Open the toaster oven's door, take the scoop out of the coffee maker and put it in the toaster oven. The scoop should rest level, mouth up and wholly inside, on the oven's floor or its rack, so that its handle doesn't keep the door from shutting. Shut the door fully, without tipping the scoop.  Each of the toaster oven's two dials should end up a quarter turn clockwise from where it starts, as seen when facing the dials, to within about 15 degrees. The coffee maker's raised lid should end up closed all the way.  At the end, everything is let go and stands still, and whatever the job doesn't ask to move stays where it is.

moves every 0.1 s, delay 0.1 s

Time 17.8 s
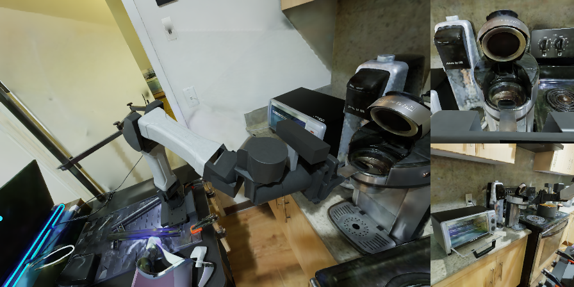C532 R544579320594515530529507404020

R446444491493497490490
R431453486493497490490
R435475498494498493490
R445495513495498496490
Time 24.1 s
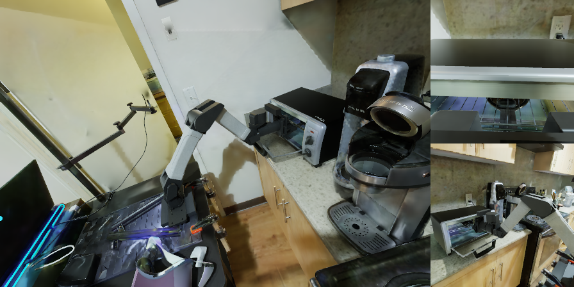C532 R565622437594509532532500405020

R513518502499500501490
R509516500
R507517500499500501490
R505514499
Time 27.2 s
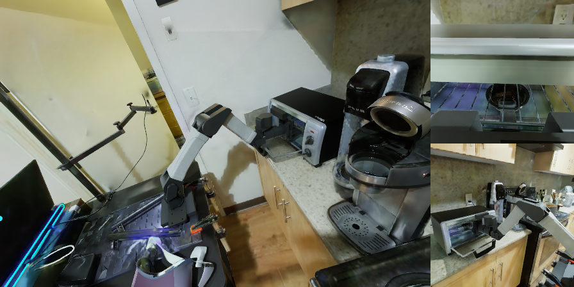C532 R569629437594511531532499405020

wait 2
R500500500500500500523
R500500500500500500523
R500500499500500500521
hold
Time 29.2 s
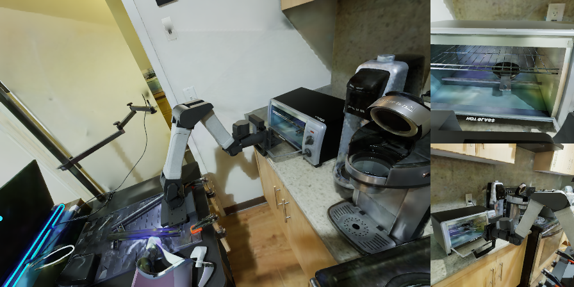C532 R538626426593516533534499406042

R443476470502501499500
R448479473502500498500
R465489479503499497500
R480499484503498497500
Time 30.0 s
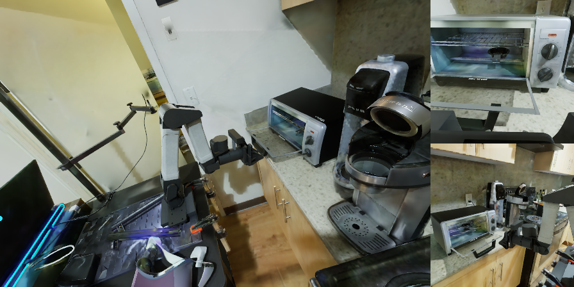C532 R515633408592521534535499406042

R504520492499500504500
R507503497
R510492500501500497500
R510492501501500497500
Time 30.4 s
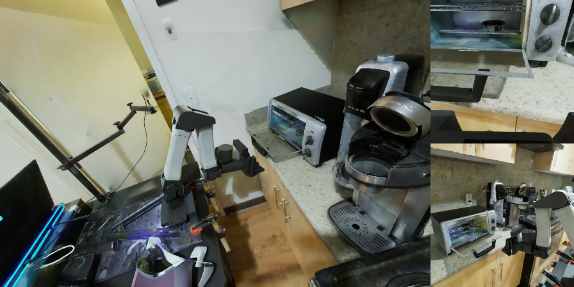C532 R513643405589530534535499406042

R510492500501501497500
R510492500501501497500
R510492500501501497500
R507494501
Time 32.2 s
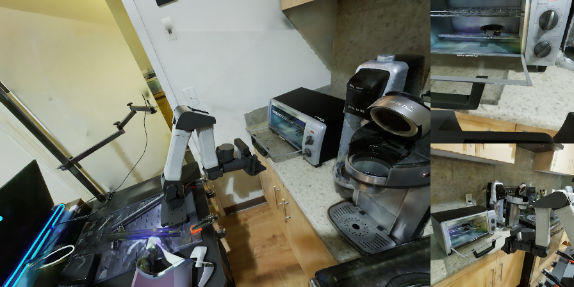C532 R515642405590527533535499406042

R522498506501499496460
R530499508502499494473
R529508508501499496495
R520513506500499499500
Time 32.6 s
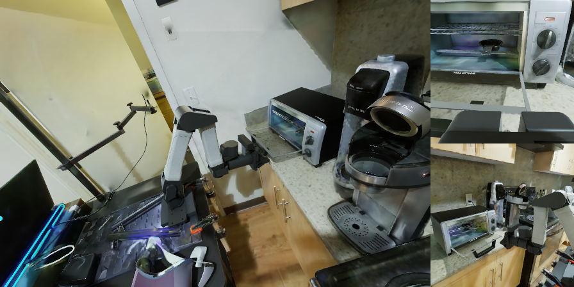C532 R525637407592519534534499406000

R515508505500499499500
R507501503500499499500
R503497502501499499500
R503486502501499496500
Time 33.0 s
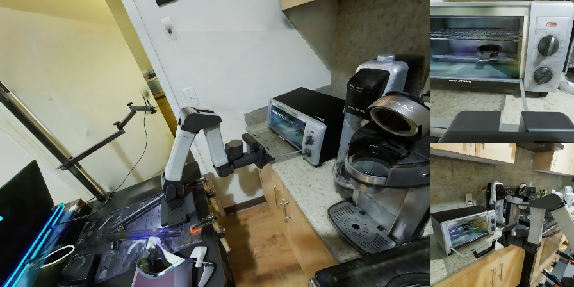C532 R529637408593516534534499406000

R503477502502499494500
R503464502503499492500
R502452502504499489500
R502442502505500487500
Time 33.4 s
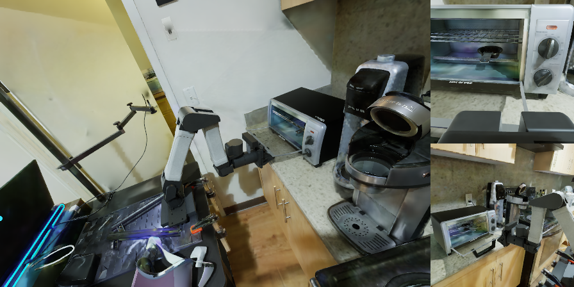C532 R530632408593513534535499406000

R501440501505500487500
R504444502504499487500
R507447503504499487500
R516462506503499491500
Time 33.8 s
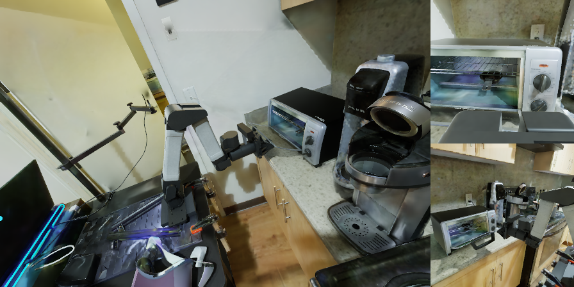C532 R531617409594502535535499406000

R526469508502498493500
R539472512501498498500
R545476513499498503500
R547477514499498505500
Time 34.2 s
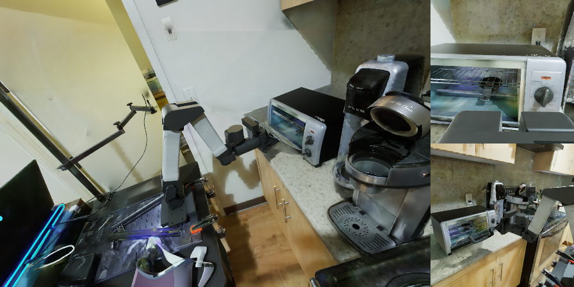C532 R540616411593509536536499407000

R549473514499498504500
R548469513
R544473512500499499500
R535482510501499498500
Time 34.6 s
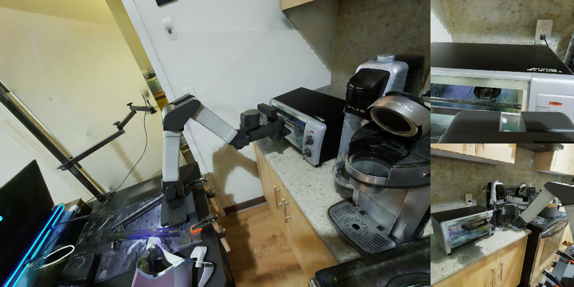C532 R555607414592514536537499407000

R527493508501499498500
R520505507
R518514506500499501500
R512516505
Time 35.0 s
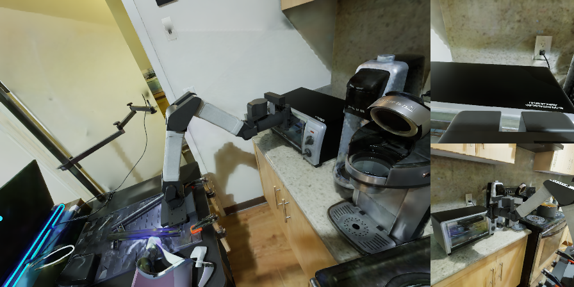C532 R562600416593510536537499407000

R507517503
R504517502
R504517502
R504517502
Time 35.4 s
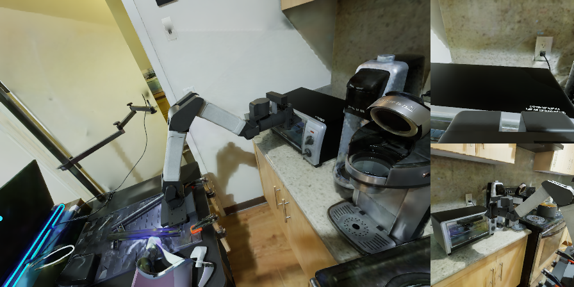C532 R563600416593509537537499407000

R504517503
R502517502
R500515501
R500515501
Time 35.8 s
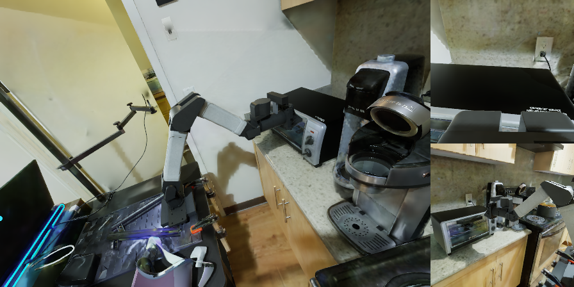C532 R564601417593509537537499407000

R500515501
R500515501
R500515501
R500515501
R500515501
R500515501
R500515501
R500515502
R492519493492500502540
R484522483485500500540
R476526469476502496540
R471525455470505493536
R473523455462506485519
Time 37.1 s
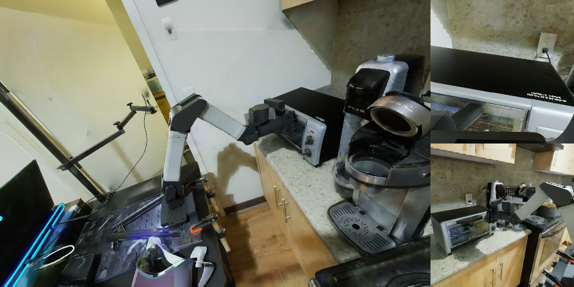C532 R560608413592513538539486409053

R478521459456506478508
R482537463453505480500
R483566465451506488500
R489580474461505501500
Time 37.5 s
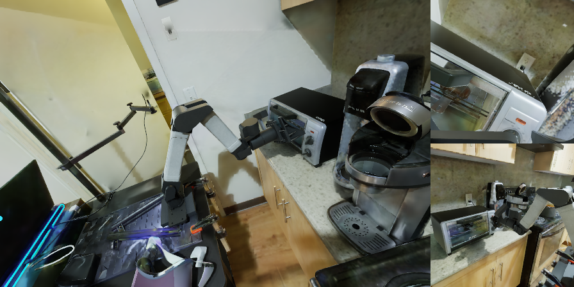C532 R556610402595497531524444420066

R496572482473504508500
R506540491486503506500
R515518498493502503500
R520503501497502500500
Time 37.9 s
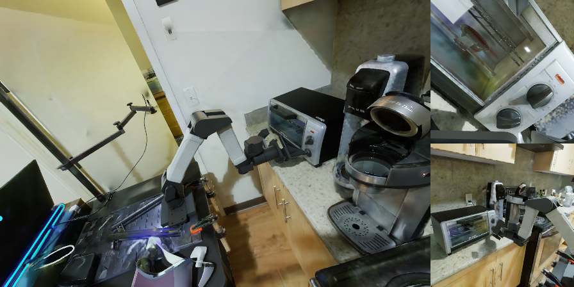C532 R556631398595510528526426438066

R520500501499502499500
R511504499
R503509498
R498512497499502503500
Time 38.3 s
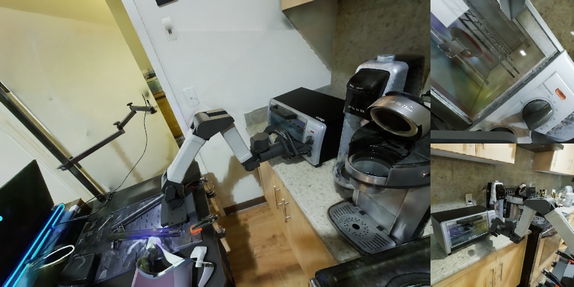C532 R562628399596507528524425438066

R498512497499502503500
R498511497
R498510497
R498509498
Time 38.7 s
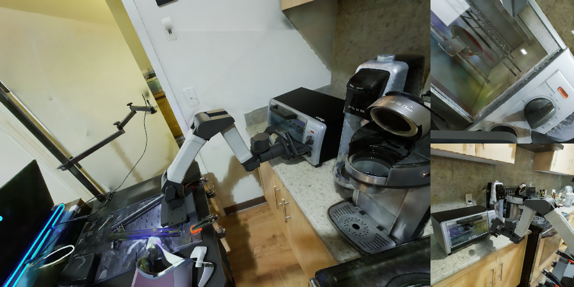C532 R562629399596508528524425438066

R498506499
R499503500
hold
hold
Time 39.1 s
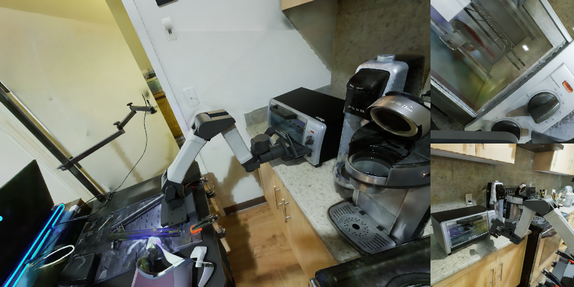C532 R562631398596509526524425438066

hold
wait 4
R499501501500499500460
R499500500500499500460
R499500500500499500474
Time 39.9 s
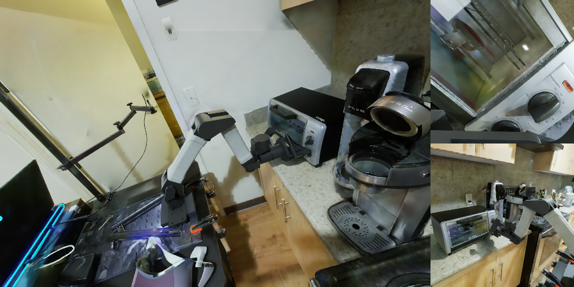C532 R562631398596510526525425438044

R499499499500500499489
R500499499500500499490
R500499499500500499490
R499501502518501504490
R498503504536501509490
R498501504555502514490
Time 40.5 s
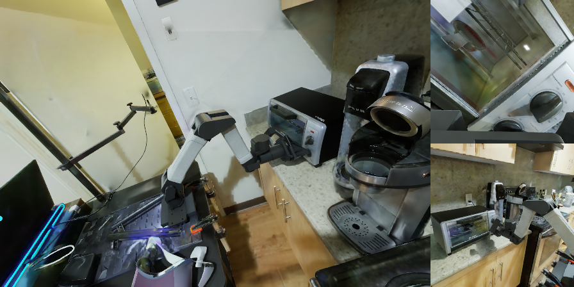C532 R562632398596509527525429434036

R498500504567503518490
R498498505574502520490
R498497504577502521490
R498496504578502521490
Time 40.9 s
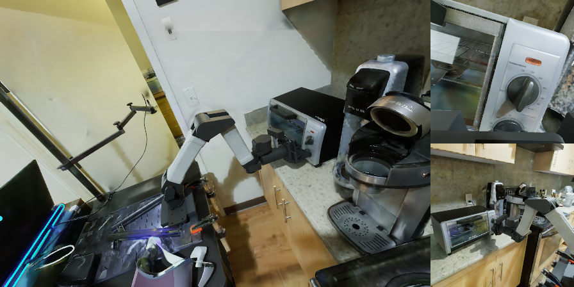C532 R562631399596506526527482405036

R498495503578502521490
R499497501562502517490
R499500498546501513490
R499500498528500508490
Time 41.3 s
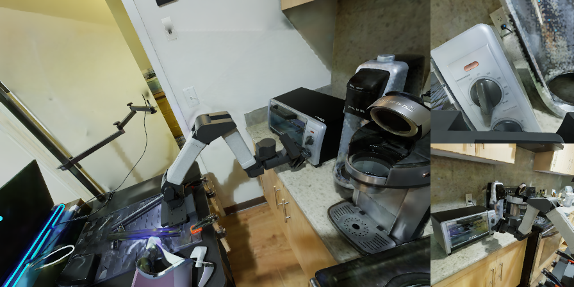C532 R562631398597505525519549415036

R499500499517499505490
R499500499510499503490
R499500499506499502490
R499500499504499502490
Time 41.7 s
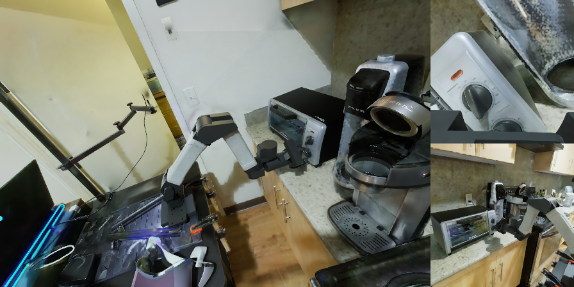C532 R562630398597505524516563424036

R499500498504499502490
R499500499503499501490
hold
hold
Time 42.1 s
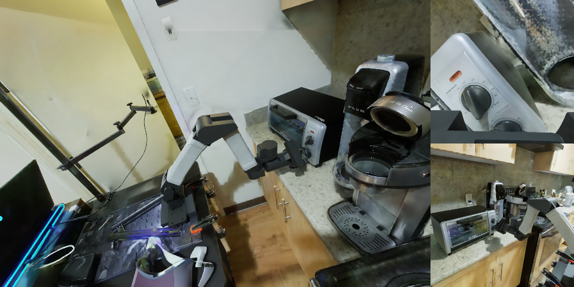C532 R562630398597505524515564425036

hold
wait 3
R499500499501499501529
R499500499501499501529
R499500499501499501521
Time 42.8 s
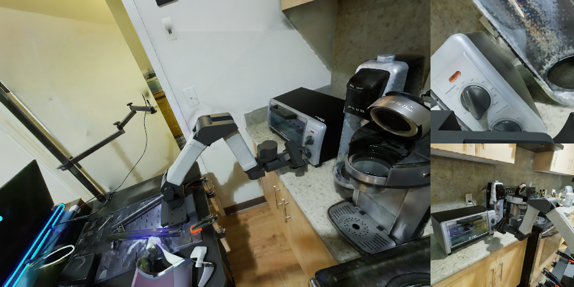C532 R562630398597505525515565425064

hold
hold
hold
hold
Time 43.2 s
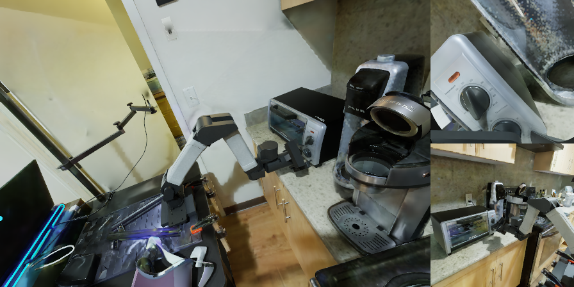C532 R562631398597506525516565426064

R489498496498500499500
R477496493496500497500
R473496490483498497500
R478490490471497495500
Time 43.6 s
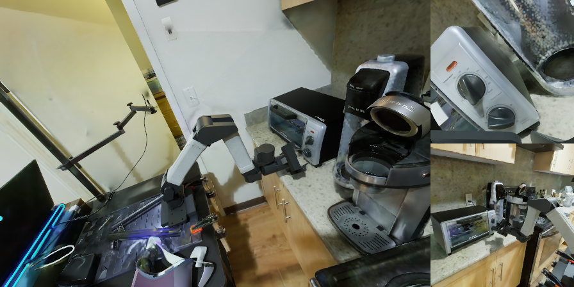C532 R554636396596510525513563424064

R491473492451494488500
R499464494436490483500
R504459496425488478500
R505457500419486476500
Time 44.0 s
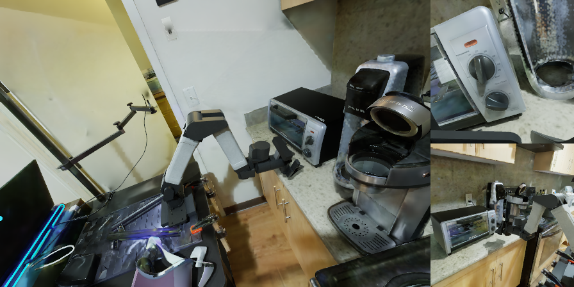C532 R551633394595517527522526406064

R505459500416487476500
R506459497415488476500
R508455496414488475500
R509451497414488474500
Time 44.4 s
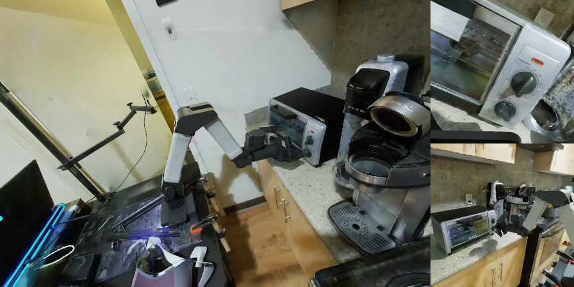C532 R551628395593523529537449422064

R514452501426489475500
R518455505437490478500
R524464508461494484500
R528474510480498489500
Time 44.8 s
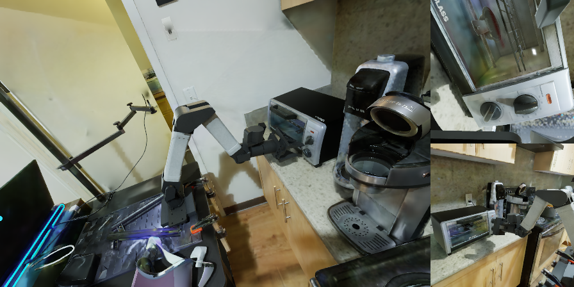C532 R555619394593525526530406484064

R528485511491500493500
R525496510495500496500
R516500509496500498500
R509498507497500498500
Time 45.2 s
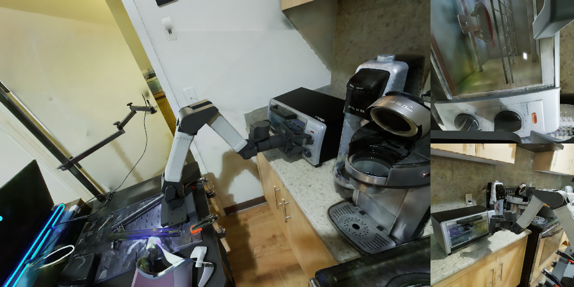C532 R562617396594522525525404489064

R505495506498500498500
R505495506498500497500
R505495506498500497500
R505495506498500498500
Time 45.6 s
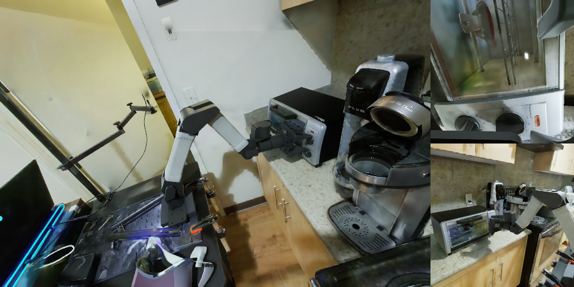C532 R563617396594522525526404490064

R503495505
R502496504
hold
hold
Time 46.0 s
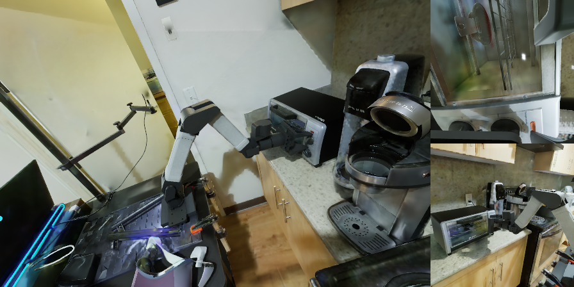C532 R564616397595521525524403491064

hold
hold
hold
hold
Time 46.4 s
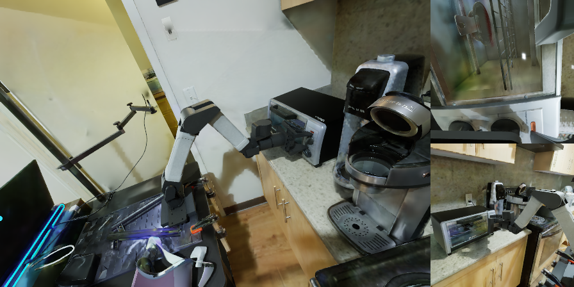C532 R564616397595521525524403491064

hold
hold
R500500500500500500461
R500500500500500500461
R500500500500500500476
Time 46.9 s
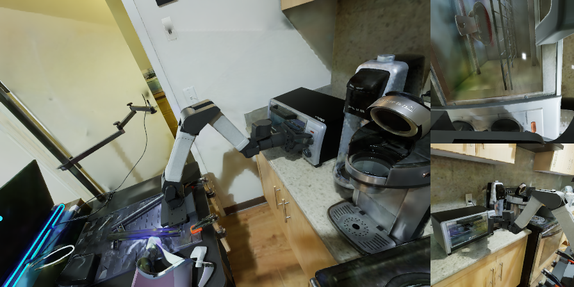C532 R564617397594522525525403492036

R500497500501500499490
R500497500501500499490
R500498500501500499490
R499501501518503504490
R499505502535506510490
R498504503554509515490
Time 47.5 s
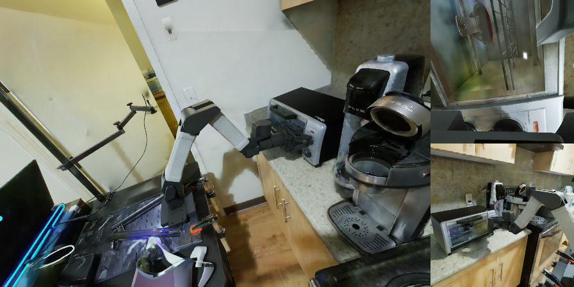C532 R564617397595521525525404486036

R498502503565511518490
R498501506573511518490
R498499507577511518490
R499498506578511519490
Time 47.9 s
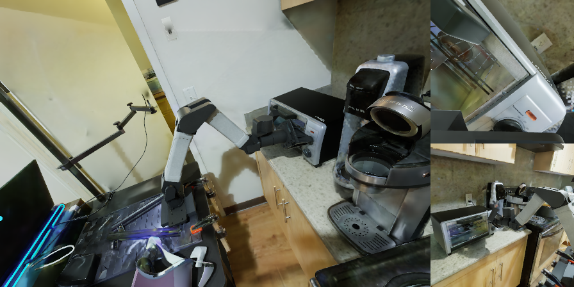C532 R564617398595520525532432434036

R499496506579511519490
R500495502563509515490
R501495499547507511490
R501495499529504507490
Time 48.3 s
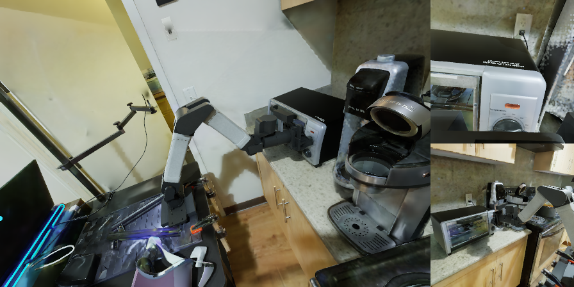C532 R564616399595518525527494404036

R501496498517502504490
R501496498509501502490
R501496498505500502490
R501496498504500501490
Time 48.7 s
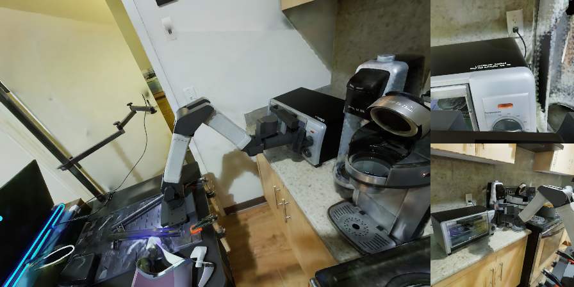C532 R564616399595517525524511403036

R501496498503500501490
R501496498
R501496498
R501496498
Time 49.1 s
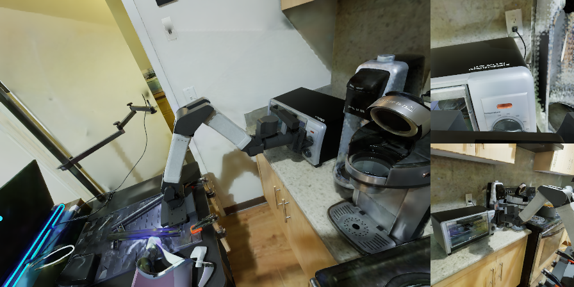C532 R564616399595517525523513404036

R501496498
R501496498
R501496498
R501496498
R501496498501499500521
R501496498501499500521
R501496498501499500516
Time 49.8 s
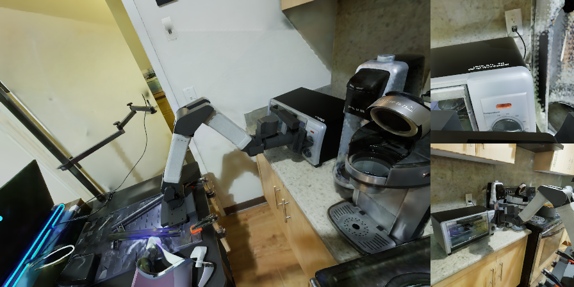C532 R564616399595518526523514404049

R500496497
R500497497
R500496498
R500497500
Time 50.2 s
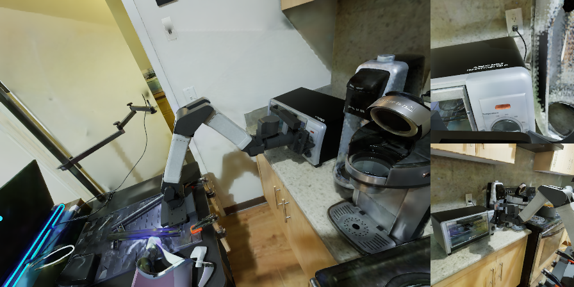C532 R564616398595518526524514404057

R488494497
R477491494500500498500
R464489489499500500500
R457489485499501502500
R465478476498502503500
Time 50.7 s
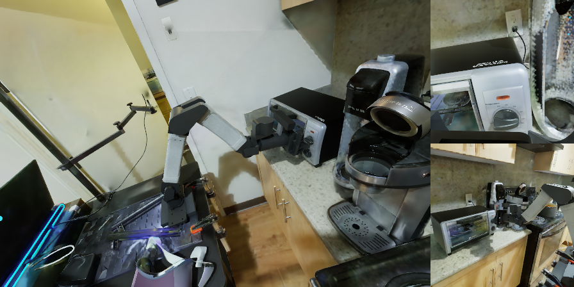C532 R557614397595518526524515404057

R473470469498503504500
R483454461498505501500
R487442457497505498500
R490434457497505497500
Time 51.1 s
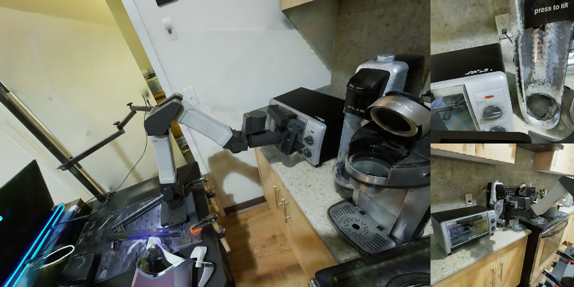C532 R549602384595524520517516403057

R495426457497505494500
R499417458497505491500
R499415458497505491500
R499418458496505492500
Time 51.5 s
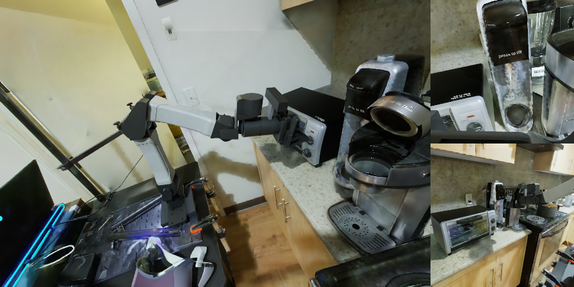C532 R548583370596523513510515402057

R500421457496505493500
R502422456496506493500
R504422455495506492500
R512425455495507491500
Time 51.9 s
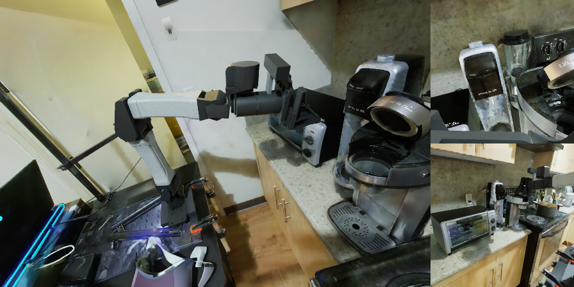C532 R548557354598519504502513401057

R521436455495507492500
R534468462496506496500
R543495469497506499500
R550515477498504502500
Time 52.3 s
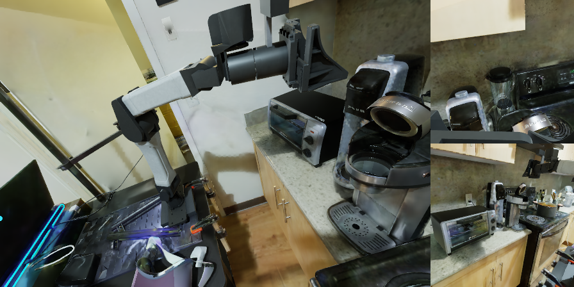C532 R554531340600505496495510401057

R553522480498504503500
R551519484498503501500
R547515489497503499500
R531517493497502499500
